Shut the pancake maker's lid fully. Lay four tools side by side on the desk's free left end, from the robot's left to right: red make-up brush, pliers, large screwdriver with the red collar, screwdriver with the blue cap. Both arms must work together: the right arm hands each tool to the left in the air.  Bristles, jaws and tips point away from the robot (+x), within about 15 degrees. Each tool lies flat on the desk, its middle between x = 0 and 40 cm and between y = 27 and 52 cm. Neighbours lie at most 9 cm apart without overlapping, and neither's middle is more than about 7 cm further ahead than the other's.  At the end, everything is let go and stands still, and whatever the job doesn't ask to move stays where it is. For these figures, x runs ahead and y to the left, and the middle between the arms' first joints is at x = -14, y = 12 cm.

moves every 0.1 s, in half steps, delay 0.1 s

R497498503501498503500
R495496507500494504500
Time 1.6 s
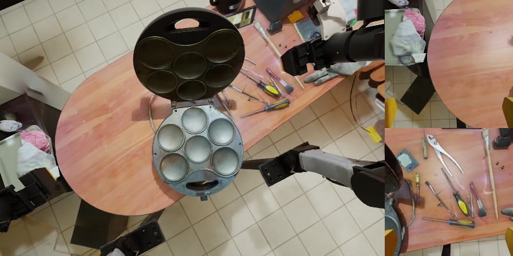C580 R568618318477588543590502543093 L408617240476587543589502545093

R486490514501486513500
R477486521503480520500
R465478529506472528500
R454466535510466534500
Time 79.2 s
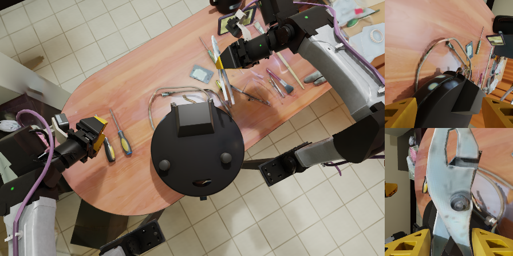C580 R518639318419557487550579535033 L439646277544560567536420548055

R446412442491492548490 L539436526533510472506
R441408442491492550490 L548430530536512469506
R451414450495492545490 L543436528531514476500
R449412445493488545490 L549432528533516472500
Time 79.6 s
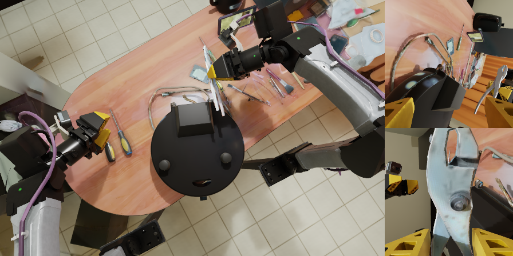C580 R511637307412543480539589523033 L444641280554546571523411540061

R444410445492486546490 L553426530535520471500
R438414439491484548490 L565428532535524467506
R436416434490482548490 L570428535534528464506
R438412441491480548490 L571432537533532466506
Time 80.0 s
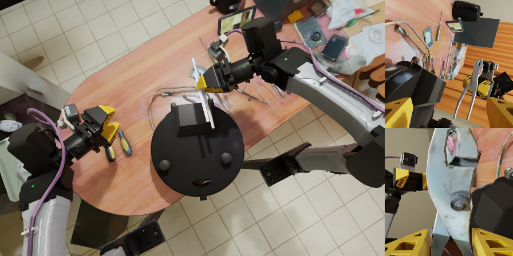C580 R503637299409532473529595513033 L452635284563531571513406530066

R440408446494480547490 L569444538530536467500
R442408451497480546490 L566454535526536472505
R447418455499480540490 L560460528522534477500
R454432464499482536490 L553460519523532481500
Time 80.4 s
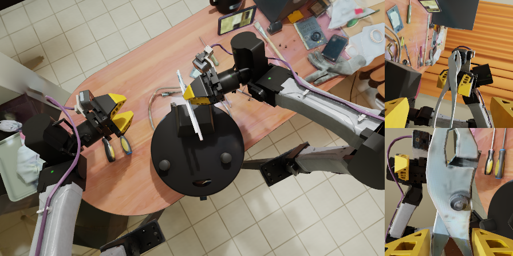C580 R493633291408516463516599504033 L462631290578514561500402522072

R470444479503488529490 L534464512520524488500
R477450482505490526490 L527466509518520492500
R479448483507490525490 L524468510517518494500
R478452480507488525490 L526472510517518496500
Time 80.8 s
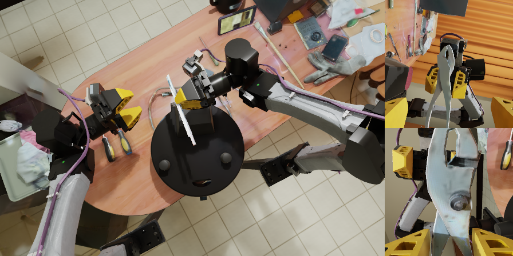C580 R489632289409510460512599499033 L466629291583507556495402520072

R480456481506488522490 L525476512517516496500
R483456483508490523490 L521472513518514499500
R485456483508492523490 L519468512518514499500
R485456483510492523490 L519470512518514499500
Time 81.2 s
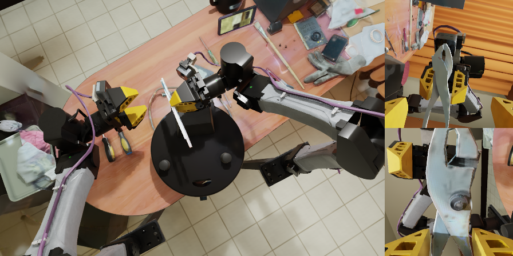C580 R486632287410507456510599496033 L469629292585505552494402519072

R487458484509492521490 L517472511518514499500
R492460488510494519490 L513476510517512500500
R495460491512496520490 L510476508514508501500
R499458493512496520490 L506476507514508501500
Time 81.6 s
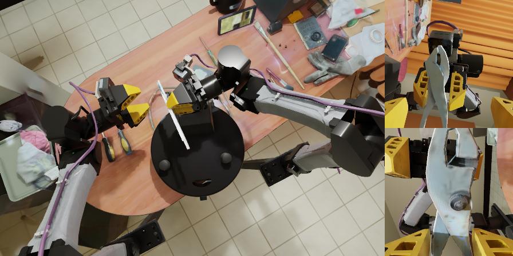C580 R485632286411506455509599495033 L470629293587503550493402518072

R499460493512496518490 L507478505514506501500
R499462493512496518490 L507478505514506503500
R499464493512496518490 L506480507514506503500
R498466495513498516490 L504484506512504503500
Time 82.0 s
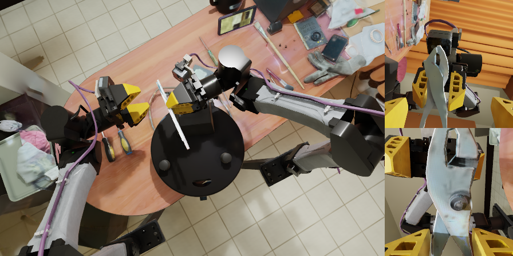C580 R485630286411504454507600496033 L470627293587502549493402516072

R499472497512498513490 L503494503510504502500
R498478499509500510490
R500480500507500509490
R499484502504500506490
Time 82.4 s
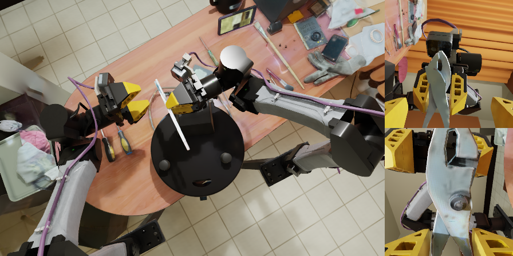C580 R485628285411501454502600500033 L471626293588500547494401512072

R499488502
R499494502
R499494502
R499494502
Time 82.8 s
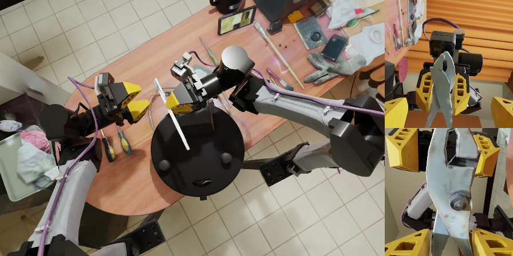C580 R485627285412501453501600500033 L471626293588500547494401511072

R499494502
R499494502
R499494502
R499494502
R499496502
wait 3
L507502503
L516504509497504501500
L528506516497506501500
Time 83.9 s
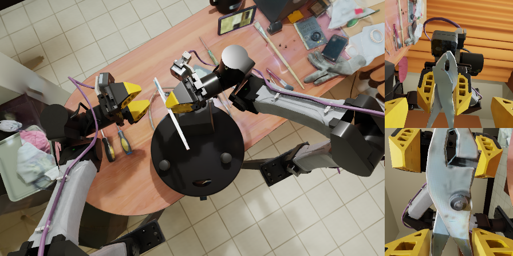C580 R485627285412501453501600500033 L472626293589500546494401511072

L534510522497506501500
L529514518497506501500
L524514516
L517510516
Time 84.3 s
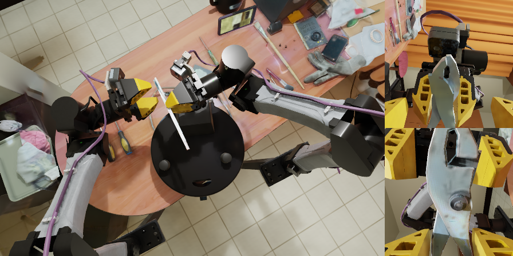C580 R485627285412501453501600500033 L478626296591500541495401512072

L516508515
L515508517
L510510519497494501500
L510510519497494501500
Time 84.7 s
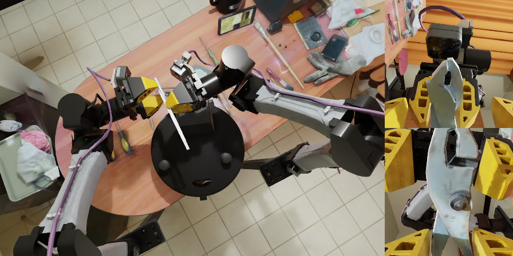C580 R485627285412501453501600500033 L481626296592500539495401512072

L510508519497492501500
L508508518497492501500
L502508516497494501500
L497508514497494501500
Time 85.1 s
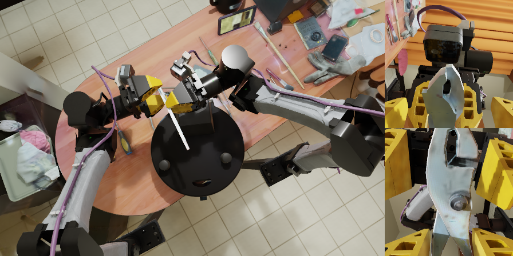C580 R485627285412501453501600500033 L484626297592500539495401511072

L495510513496494500500
L494510510496494500500
L494510510496494500500
L494508510497494501500
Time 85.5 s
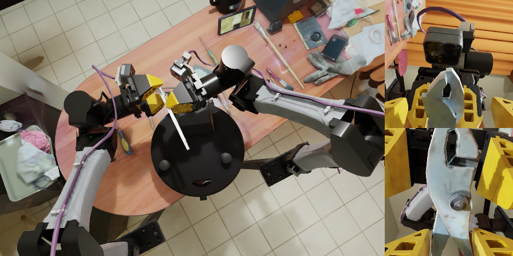C580 R485627285412501453501600500033 L483627298591501540495401513072

L495506507
L496502505
hold
hold
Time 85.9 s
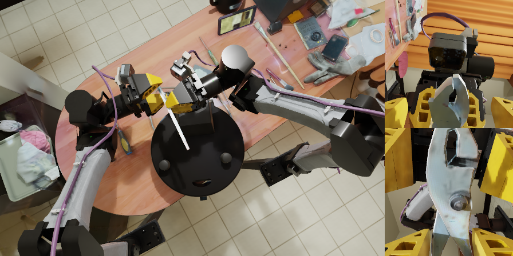C580 R485627285412501453501600500033 L483627299591501542495401513072

hold
hold
L501500498500500500460
L501500498500500500460
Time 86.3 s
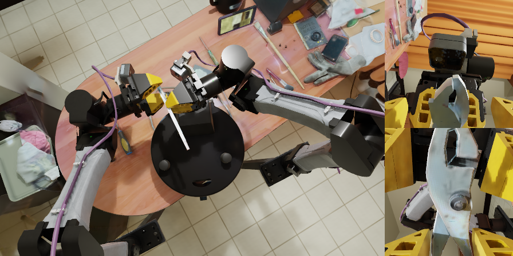C580 R485627285412501453501600500033 L483627299591501542495401513053

L501498498500500500460
L500500500500500500467
L500500500500500500470
L501500498500500500470
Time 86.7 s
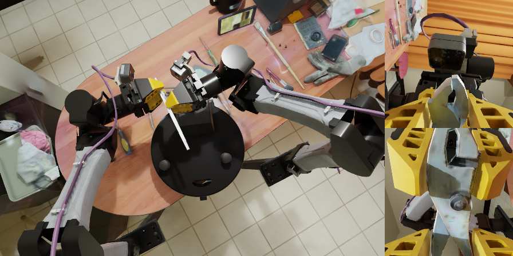C580 R485627285412501453501600500033 L483627299591501542495401513030

L501500498500500500470
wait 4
R500498500502500501522
R500500500502500501522
R500500500502500501519
R503506499
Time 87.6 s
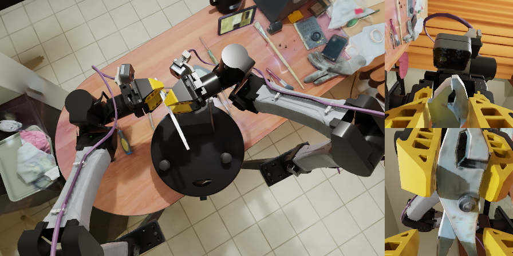C580 R484625285412500453500600501053 L483628299591502542496401513030

R501510498
R501512498
R507510503 L493498495
R517510507 L486496492
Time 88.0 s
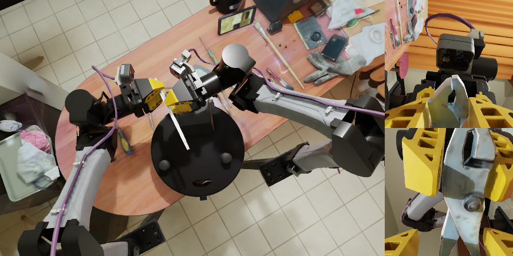C580 R484625285412500453499600501053 L483628299591502542496401513030

R533510515500504496500 L470498484
R549510522502506494500 L453498477499498502490
R570512530506514491500 L433498469500492504490
R580516532509516488500 L426494460501490509490
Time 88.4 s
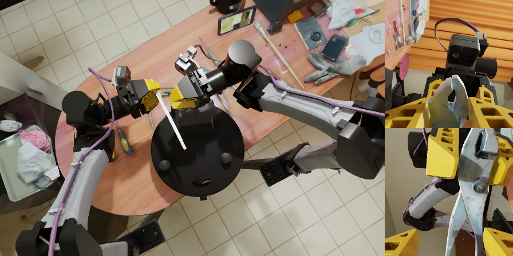C580 R490623289409501458498600506053 L477631299589503546495401516030

R582530531510520480500 L431484453503490514490
R581544530510522476500 L436480451503490519490
R579558529507524471500 L439492454499488523490
R579564529508524469500 L436506460497486525490
